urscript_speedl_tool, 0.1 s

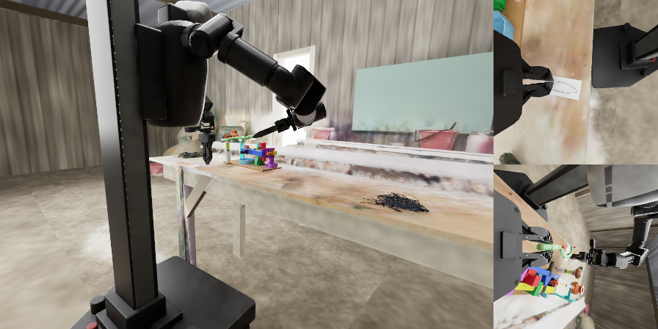R 45 82 1213, -87 38 31, 33 -3 94, 16. L -220 241 1379, 0 100 0, -74 0 67, 1. Camera 258, 0 18 98, 100 0 0

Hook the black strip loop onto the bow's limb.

speedl(in_tool([0.000, 0.000, 0.000, 0.00, 0.00, 0.00]), a=5) # right
rq_move(255) # right
speedl(in_tool([0.002, 0.003, -0.088, 0.00, 0.00, 0.00]), a=5) # left
rq_move(255) # left
